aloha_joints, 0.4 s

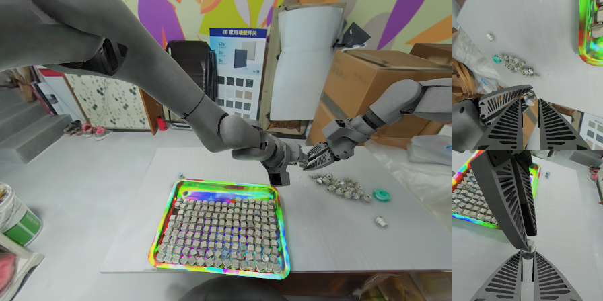R joints 57 -68 -128 -82 35 12 58, 553 -274 178, 14 49 -86, 97 11 22, 20. L joints -64 5 138 -109 15 25 -6, 538 -239 211, 46 -66 -60, 41 75 -51, 32. Base. Camera 50 26 654, 78 0 -63, 0 -100 0
[-1.117, 0.086, 2.401, -1.904, 0.261, 0.438, -0.113, 0.27, 0.991, -1.190, -2.226, -1.435, 0.608, 0.206, 1.017, 0.17, 0.000, 0.000, 0.000]

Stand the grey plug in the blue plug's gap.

[-1.108, 0.078, 2.401, -1.888, 0.261, 0.438, -0.113, 0.27, 0.991, -1.190, -2.226, -1.435, 0.608, 0.206, 1.017, 0.12, 0.000, 0.000, 0.000]
